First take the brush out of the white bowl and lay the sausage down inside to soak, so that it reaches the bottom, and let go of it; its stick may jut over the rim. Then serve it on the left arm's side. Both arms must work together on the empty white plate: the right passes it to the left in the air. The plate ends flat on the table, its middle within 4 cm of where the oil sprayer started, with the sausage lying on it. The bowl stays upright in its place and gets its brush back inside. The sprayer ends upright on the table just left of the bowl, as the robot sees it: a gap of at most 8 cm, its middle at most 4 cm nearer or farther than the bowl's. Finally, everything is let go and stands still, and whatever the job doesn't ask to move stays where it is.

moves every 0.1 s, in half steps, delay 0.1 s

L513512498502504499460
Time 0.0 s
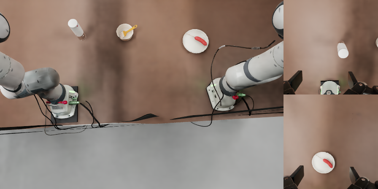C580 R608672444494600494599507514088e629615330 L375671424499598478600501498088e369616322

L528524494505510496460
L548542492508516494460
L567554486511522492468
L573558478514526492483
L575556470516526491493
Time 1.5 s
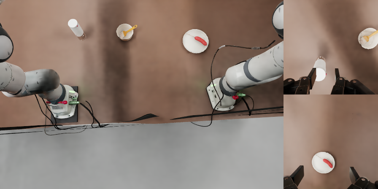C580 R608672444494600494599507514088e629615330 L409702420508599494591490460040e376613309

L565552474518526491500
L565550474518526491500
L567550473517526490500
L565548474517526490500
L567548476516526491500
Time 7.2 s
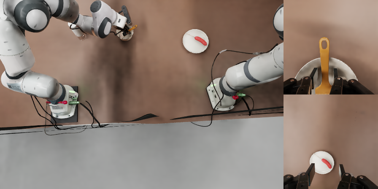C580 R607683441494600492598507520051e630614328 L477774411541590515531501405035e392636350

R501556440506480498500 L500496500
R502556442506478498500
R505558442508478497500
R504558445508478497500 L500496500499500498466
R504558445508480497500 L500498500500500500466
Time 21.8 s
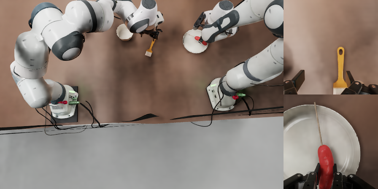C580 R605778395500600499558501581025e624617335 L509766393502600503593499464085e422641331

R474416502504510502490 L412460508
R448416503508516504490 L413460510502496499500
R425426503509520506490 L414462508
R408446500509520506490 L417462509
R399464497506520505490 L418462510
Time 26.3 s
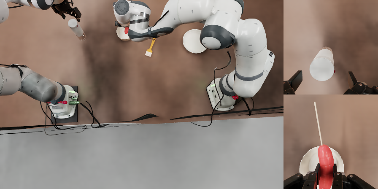C580 R474758410497595532600501508025e575646343 L395731403502600498597498477088e365612301

R475522503510506497490 L475500511505498504500
R478518504509504498490 L478498514505498504500
R481512504509502498490 L482494516507500502500
R484506505509502498490 L483492517507500502500
R485504503509500498490 L484492519507500502500
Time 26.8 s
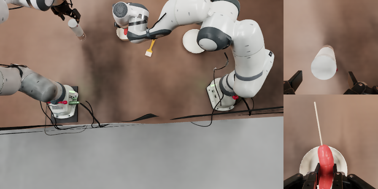C580 R473761410497594533600501505025e573649343 L394733402501600497598498478088e365612301

R485502503509500498490 L486492518507500502500
R484502502509500498490 L486492518507500502500
R486504501506500498490 L488492514
R490504500 L492492509
R496504501 L496494505
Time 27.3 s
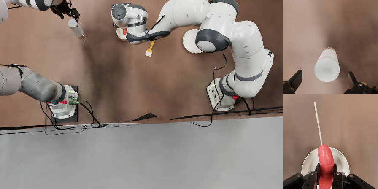C580 R471761410498593536600500506025e572650342 L392732404501600499597499478088e365612301

R501500504 L500494503
R504498505 L501494502
R504498502 L503494500
L502496499
hold
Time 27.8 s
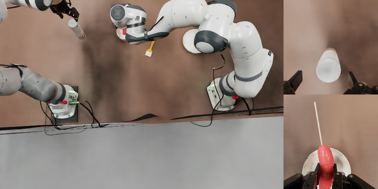C580 R470761410498593537600500505025e571651341 L392732404501600500597499478088e364612300

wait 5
R500516497
R499532496
R498548494
R496560495
R492560499
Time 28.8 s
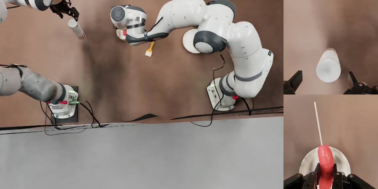C580 R471765410500593536600498505025e571652342 L392732404501600500598499478088e364612300

R488554501
R487544502
R486534505
R486522508504500505490
R485512511504500505490
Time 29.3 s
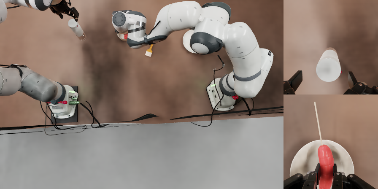C580 R472774408500594535600498505025e569656343 L392732404500600500598500478088e364612300

R485504511505500504490
R487502509
R487502509
R488502507
R489504505502500503516
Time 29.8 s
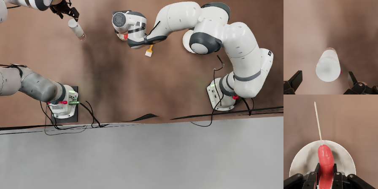C580 R471774409499593536600499505025e568657343 L392732404500600500598500478088e364612300

R492504503501500502516
R494502502501500502516
R497500500500500500510
hold
hold
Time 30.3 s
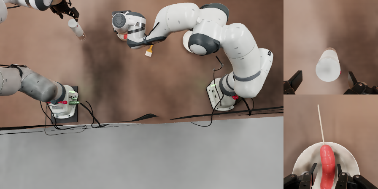C580 R470775410498593537600500505041e568658343 L392732404500600500598500478088e364612300

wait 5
R504482492
R504466485
R507440475 L500502500500488500500
R511416465498500501500 L502504499500478500500
R539414459494498502478 L502508496500466500500
R570424456491496504478 L502512493500458500500
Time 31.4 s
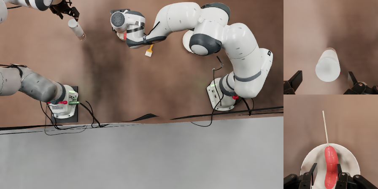C580 R468769409497592538600501506041e569655342 L392732404500600500599500485088e364612300

R604448459486496505478 L501522494500456500500
R619466462485494506493 L498532494500458500500
R628480465483494507500 L496546498500470500500
R628486465483492507500 L497560502502484499500
R626488465483492507500 L498570507502492499500
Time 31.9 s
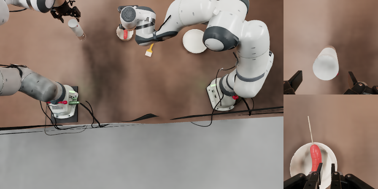C580 R481761407494593536600504507019e578641340 L393734402500600499600501509088e365612300

R622488463485492506500 L498578511
R620486464486492508500 L499576513
R617486464486492508500 L499570513
R617486464486492508500 L501562512
R617484466486492508500 L503554510
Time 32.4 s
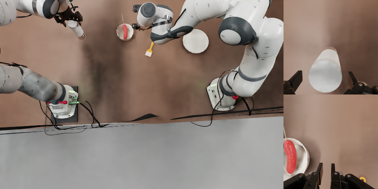C580 R500762407489595529599508509019e590632340 L392744401498600499599502510088e368612305

R617484466489492508500 L503540510501496494500
R615482468489492508500 L503528510501498494500
R615484468490492510500 L503520510501498494500
R615482468490492510500 L503516510
R615482468492492509500 L503516510504498495500
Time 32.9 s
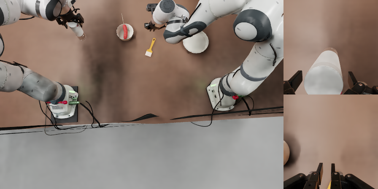C580 R518762406485596523599513511019e601625340 L392748402498600499599502511088e369613309

R615482470492492509500 L503516510
R615482470493492508500 L500516507502500496460
R614482473493492508500 L500514503500502497460
R615484475496492508500 L498508501499502498460
R615484475498492507500 L500502500500502500460
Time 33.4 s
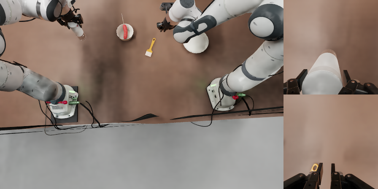C580 R536762405479597515597519513019e611621338 L393750403500600500599500512066e370613310

R617484476499492506500 L500500500500500500460
R619486477498492504500 L500500500500500500460
R619486480498494504500 L501484502500500500460
R620486481500494503500 L503470500
R621488478498494501500 L518456501
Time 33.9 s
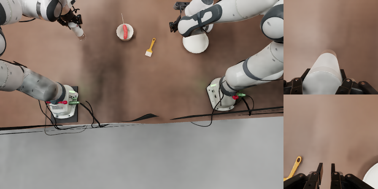C580 R554762404472596511595526514019e618617334 L393750403501600500599499512060e370613310

R619488477496492501500 L534442502
R619488477496492501500 L554436503
R618486478497494502500 L568434502
R619486480495494504500 L577440500
R621488478495494504500 L580448498
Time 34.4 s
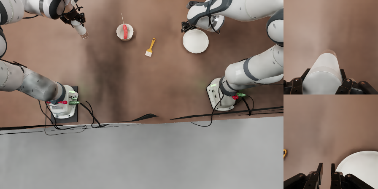C580 R572762403469595506594530517019e622615328 L400746404500600500600500509060e371613310

R618488478495494504500 L583456498
R615488478496494505500 L582462500
R612488477496496505500 L581468502498494501490
R611488476495496506500 L582476507497494502490
R610490474495494506500 L582484510497494502490
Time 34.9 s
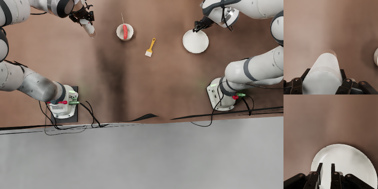C580 R591762404466594500593534518019e626614326 L415742403502600501600498509060e374613310

R610490474495494506500 L583492511497494502490
R610494474496492505500 L579500514497494502490
R603494474495492504500 L572504514497494502490
R577494476497492502500 L554502513497494502490
R562498477495492504500 L539504513500494503490
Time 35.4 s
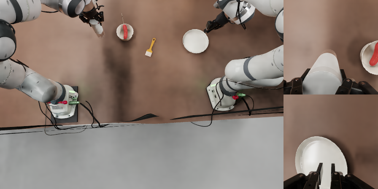C580 R610762402462592496591538517019e630614326 L428744404501600500600499508060e379614315

R550502481496492505500 L529504513500494503490
R546506481496492505500 L524502512501492502490
R544510485495494504500 L522500513501494502490
R535512487497494502500 L519496513503494500490
R525516487497494502500 L517494513503494500490
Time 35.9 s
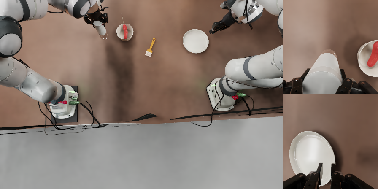C580 R618762401460591494590541518019e633614326 L432748404501600499600499509060e382616319

R515522487497494502500 L514494512503494500490
R512524486495494504500 L513494511503494500490
R512526486495494504500 L511496512503494500490
R515526489495494504500 L511498512503494500490
R513522491497494502500 L510494510501494502490
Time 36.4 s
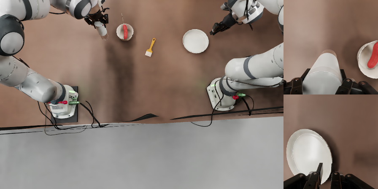C580 R619765400459591492589542518019e634614329 L433750404501600499600499508060e383616320

R513516491500494503500 L510494510501494502490
R511510492 L510494510501494502490
R511506492 L510494510501494502490
R511504492 L510494510501494502490
R511504492 L510494510
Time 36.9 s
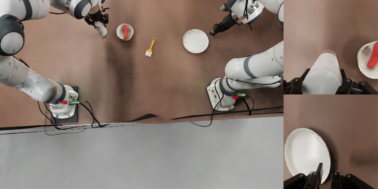C580 R619767400458590490588543519019e635615332 L433750404501600499600499510060e383616320

R508504491 L509494508
R506504491 L502494506
R500502490 L495494504
R497500492 L490496500
R495500494 L489494498
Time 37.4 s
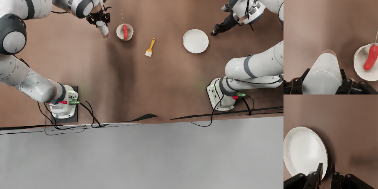C580 R621767400458590491588543520019e635615332 L435750405501600500599499511060e384617321

R496498495 L490496497
R498498497 L492496496
L496494495
L496494495
L496494495
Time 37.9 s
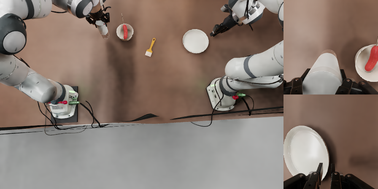C580 R620768399458590490588544521019e635615332 L435750406500600500599500511060e384617321

L498494497
L498494497
R495512496 L498494497
R491524494 L498496497
R486538495 L499496498
R483550497 L499496498
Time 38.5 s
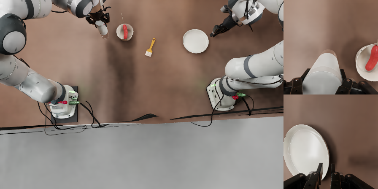C580 R620768398458590489588543521019e635616333 L434750405500600499599500511060e384617321

R481552501
R481550504
R480544507
R482538509 L498502497
R484528512 L498502497
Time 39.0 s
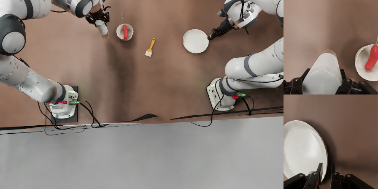C580 R618775396459590489588543521019e636617338 L434749406500600500599500511060e384617321

R486520515 L498502497
R489514515
R490510517
R489510518
R490510517
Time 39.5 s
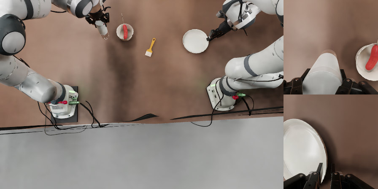C580 R617777396458590489588543520019e636618340 L434749405500600499599500511060e383617321

R492510516
R494510512
R498506507500500500482
R502504503500500500482
R506500501500500500482
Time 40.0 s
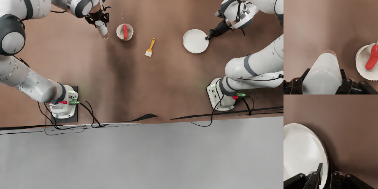C580 R616778398458590490588543521012e636619342 L434749405500600499599500511060e383616320

R504498499
R504498499
R504498499
R504498499
R504498499
R504498499
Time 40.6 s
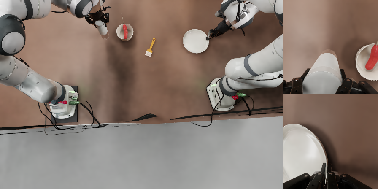C580 R616778398458590490588543520005e636619342 L434749405500600499599500511060e383616320

hold
R499480498
R496460498
R479440498
R462418496500502500496
R440412492
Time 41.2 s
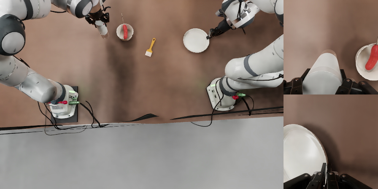C580 R616776399457590491588544521005e635618340 L434749405500600500599500511060e383616320

R425414488498504497496
R414426481496504495496
R411438473496504495496
R411446473496506495496
R412450475496506498496
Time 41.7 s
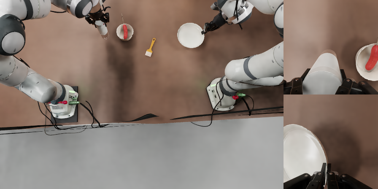C580 R602764401457590492588544520005e630615330 L434749405500600500599500511060e383616320

R412450478496508498496
R411450481497508500496
R410450482497508500496
R408448486499508498496
R406448490499510498496 L500502500500500500525
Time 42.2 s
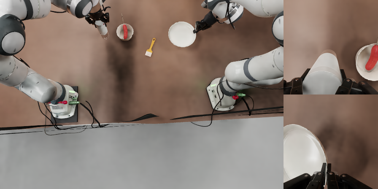C580 R586758399458590491588543518005e627613324 L434749405500600500599500511060e383616320

R405448493499510498496 L500502500500500500525
R406448494500510500496 L500502500500500500525
R409450497500510500496 L502502499500500500519
R409450497500510500496 L502502499500500500507
R409452497502510499496
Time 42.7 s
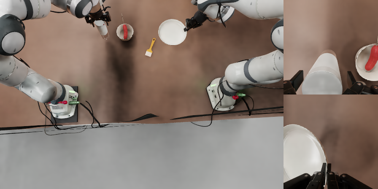C580 R569751399457590492589544516005e624613320 L434749405500600500599500511085e383616320

R407452499502510499496 L500486497
R409452497500508497496 L500470497
R409454497500508497496 L499448498
R412456498500508497496 L499430496
R413458500499508496496 L498416494
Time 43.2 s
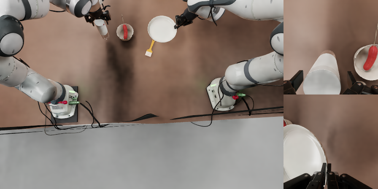C580 R551744399456589494589545513005e622613319 L434746406501600501599499511085e382616319

R413462500499506496496 L499410496497500500500
R410464502499506496496 L504410492497500492460
R406466504499506496496 L510414490498502487460
R405470505499506496496 L521418482497504480460
R402472505498506497496 L533422474495506474460
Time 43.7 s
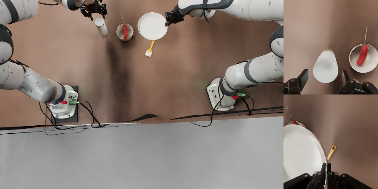C580 R536736398456590495589544511005e620613319 L434731406504600503599496512062e377613310

R400472506499506498496 L540426466496506471470
R400472506499508498496 L543430461496508471481
R399472507499508498496 L547438456496508471494
R402474505499506498496 L550446453496508471500
R424482504 L541462458497508475500
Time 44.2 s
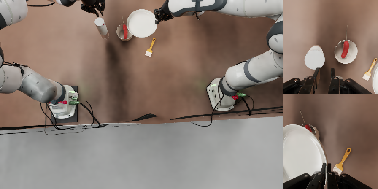C580 R520730399457590497590543509005e618614323 L441717403520598504597480510025e372612303

R432486505 L542474462497508475500
R442488505497506500496 L541482468498508477500
R444488504499506498496 L540486473498508477500
R447488502 L536488478499506478500
R456490500 L530490483500506483500
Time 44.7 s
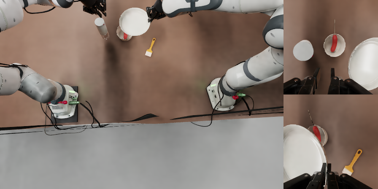C580 R510728399457590497590543507005e615616328 L447713399531595503595469508024e370612298

R461492501 L526496488501504484500
R465492503 L525500489501504484500
R467492502 L525504489501504484500
R464492502 L523506491501506484500
R466492500 L523506491498506484500
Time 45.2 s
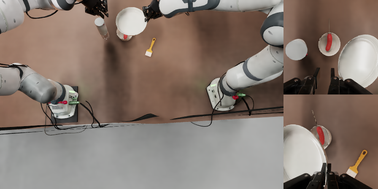C580 R505727399457590497590543507005e614617331 L449713398537593504593463507024e369612298

R468494501500506500496 L521504492499504486500
R474494502 L518502494499504488500
R481496501 L516500495500504490500
R484496502 L515498497498504491500
R486496501 L515496497498504491500
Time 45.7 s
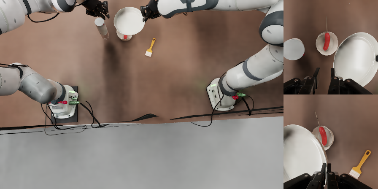C580 R503726399456590497590544506005e613618332 L450715397540592503592460506024e369612298

R486494501 L515496497500502493500
R487496499 L510498497501502494500
R490496500 L509498498
R494498499 L504500499
hold
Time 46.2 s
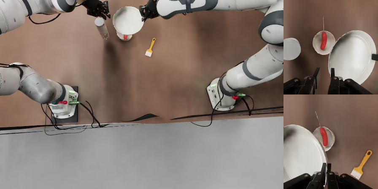C580 R501726400457590498590543505005e613618333 L452714396543590503590457505024e369612298

hold
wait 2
L506514501
L513528501
L518540501
L521546502
